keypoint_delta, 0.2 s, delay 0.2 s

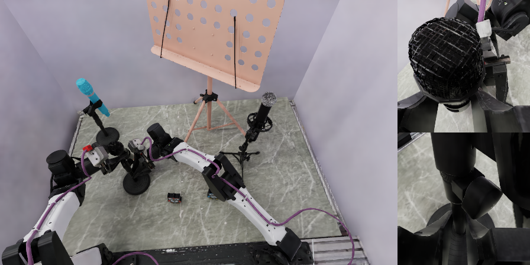R -283 848 388, -79 14 -60, -60 4 80, 16. L -299 710 414, 74 10 66, 60 32 -73, 37. Camera 924, -2 82 57, 100 2 0

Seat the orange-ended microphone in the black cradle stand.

R502500502490501513509500488 L498486503525509469488475520
